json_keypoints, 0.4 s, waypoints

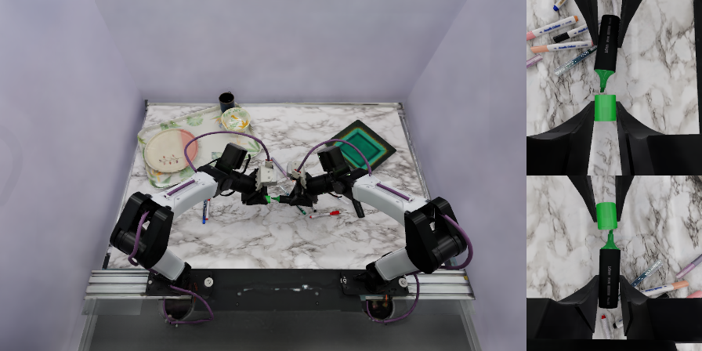R 247 -50 107, 2 83 -56, 100 -6 -5, 26. L 250 36 109, -1 -82 -57, -100 -2 5, 26. Camera -160 54 966, 50 -1 -87, 0 -100 1
{"right": {"points": [244.6, -149.4, 174.4, 224.5, -49.0, 107.8, 270.4, -51.8, 105.5]}, "left": {"points": [251.2, 135.0, 177.4, 227.4, 35.7, 110.3, 272.8, 36.8, 108.0]}}

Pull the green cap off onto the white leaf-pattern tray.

{"right": {"points": [172.0, -173.9, 138.1, 175.1, -71.2, 75.3, 194.9, -74.0, 74.9]}, "left": {"points": [264.4, 201.3, 170.8, 265.7, 98.8, 107.7, 285.6, 101.3, 107.1]}}
